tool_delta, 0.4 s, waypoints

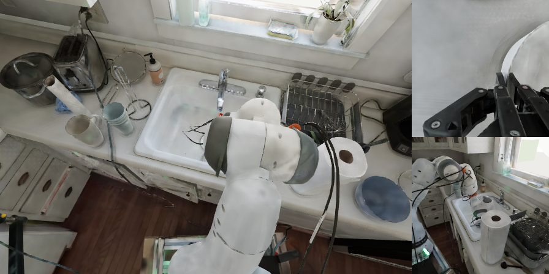R 190 938 475, 2 97 25, -1 -25 97, 6. Camera 809, 1 89 45, 100 -1 0

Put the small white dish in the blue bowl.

R489501386493499506494
